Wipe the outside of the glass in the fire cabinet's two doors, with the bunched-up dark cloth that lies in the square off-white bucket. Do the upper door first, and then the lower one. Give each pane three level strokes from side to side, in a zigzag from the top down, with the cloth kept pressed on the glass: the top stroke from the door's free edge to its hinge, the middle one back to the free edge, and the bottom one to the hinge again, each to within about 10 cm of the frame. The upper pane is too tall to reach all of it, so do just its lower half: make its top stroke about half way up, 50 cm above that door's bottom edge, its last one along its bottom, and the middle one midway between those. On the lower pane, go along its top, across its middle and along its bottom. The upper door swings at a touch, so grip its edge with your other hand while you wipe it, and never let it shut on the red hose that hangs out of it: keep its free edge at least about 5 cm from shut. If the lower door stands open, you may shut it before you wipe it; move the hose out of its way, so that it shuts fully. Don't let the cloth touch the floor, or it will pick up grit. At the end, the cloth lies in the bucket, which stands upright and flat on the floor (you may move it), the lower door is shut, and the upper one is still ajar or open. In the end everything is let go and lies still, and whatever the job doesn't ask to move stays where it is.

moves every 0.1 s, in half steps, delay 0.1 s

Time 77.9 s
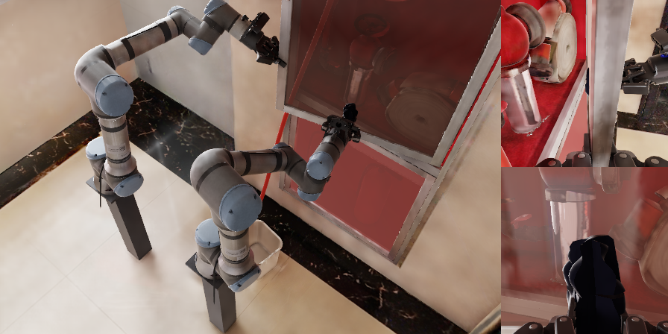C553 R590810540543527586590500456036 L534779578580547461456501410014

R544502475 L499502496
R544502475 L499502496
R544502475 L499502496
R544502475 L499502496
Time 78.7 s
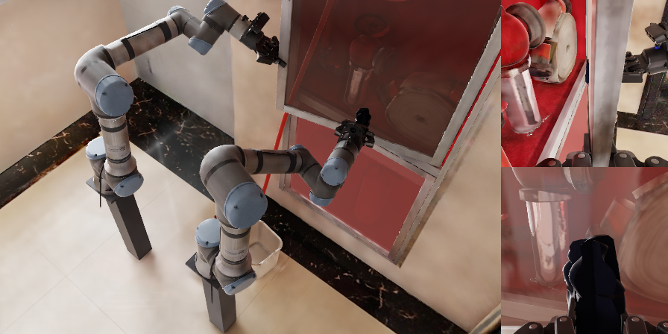C553 R600810534543527586590500456036 L534779578580547461456501410014

R545502477 L499502496
R545502477 L499502496
R544502475 L499502496
R544502475 L499502496
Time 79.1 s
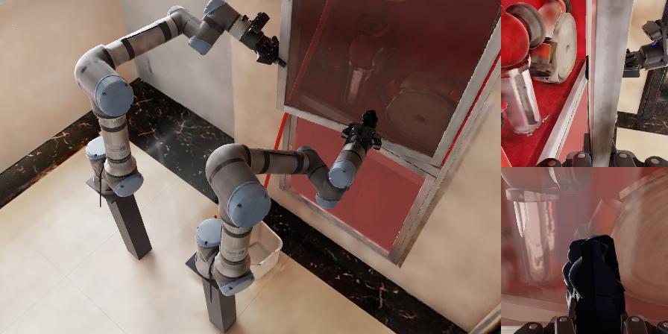C553 R606810532543527586590500456036 L534779578580547461456501410014

R544502475 L499502496
R544502475 L499502496
R544502475 L499502496
R544502475 L499502496
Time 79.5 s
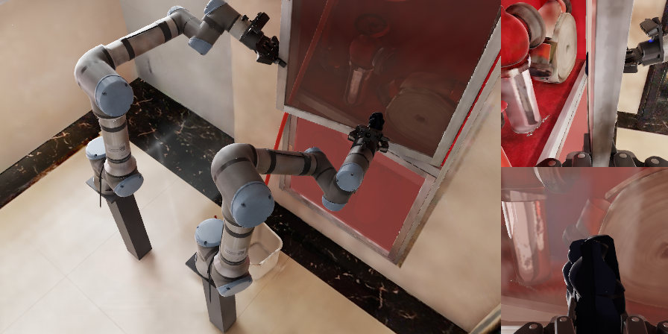C553 R611810529543527586590500456036 L534779578580547461456501410014

R544502475 L499502496
R544502475 L499502496
R544502475 L499502496
R544502475 L499502496
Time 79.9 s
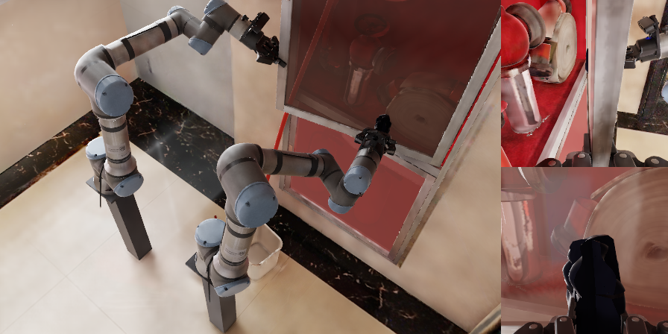C553 R616810526543527586590500456036 L534779578580547461456501410014

R544502475 L499502496
R544502475 L499502496
R545502477 L499502496
R545502477 L499502496
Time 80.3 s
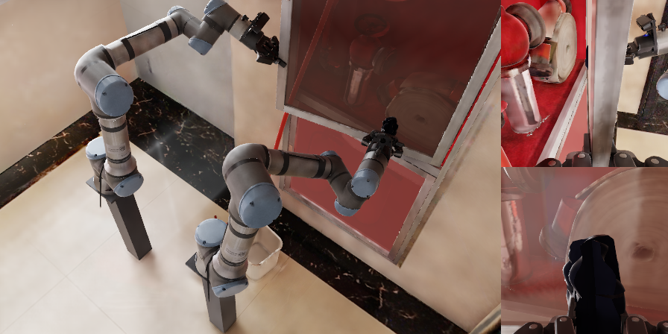C553 R622810523543527586590500456036 L534779578580547461456501410014

R545502477 L499502496
R544502475 L499502496
R544502475 L499502496
R544502475 L499502496
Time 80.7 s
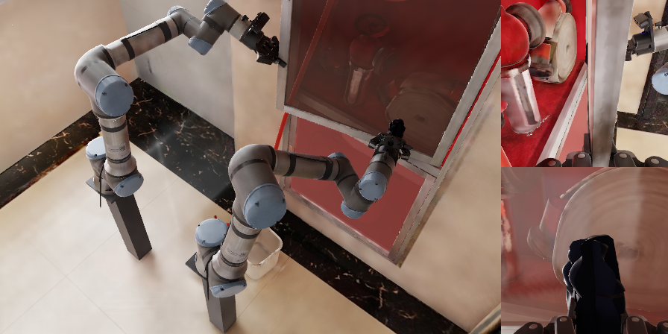C553 R627810521543527586590500456036 L534779578580547461456501410014

R544502475 L499502496
R544500475 L499502496
R544500475 L499502496
R544502475 L499502496
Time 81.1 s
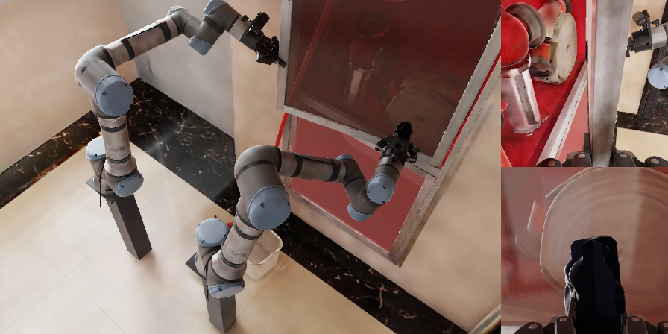C553 R633810518543527586590500456036 L534779578580547461456501410014

R544502475 L499502496
R544502475 L499502496
R544502475 L499502496
R544502475 L499502496
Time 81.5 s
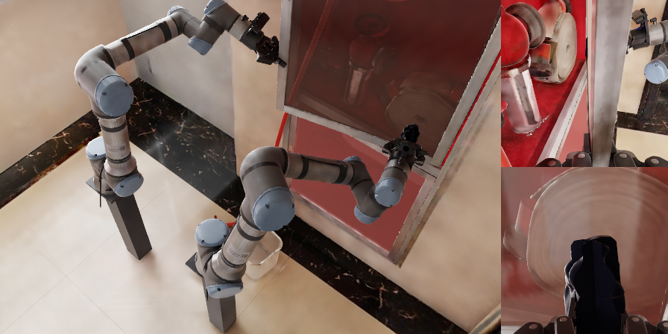C553 R638810515543527586590500456036 L534779578580547461456501410014

R543502476 L499502496
R533502481 L499502496
R517498479 L499502496
R503494478 L499502496
